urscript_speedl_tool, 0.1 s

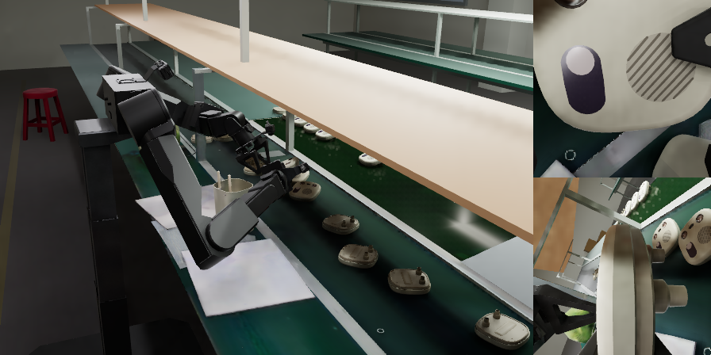R 44 600 1703, 17 6 98, 43 90 -13, 24. L -13 601 1759, 53 83 -18, -29 -2 -96, 99. Camera 804, 0 34 94, 100 0 0

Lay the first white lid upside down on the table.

speedl(in_tool([0.000, 0.000, 0.000, 0.00, 0.00, 0.00]), a=5) # right
rq_move(255) # right
speedl(in_tool([-0.004, -0.143, -0.086, 0.32, 0.02, -0.40]), a=5) # left
rq_move(1) # left
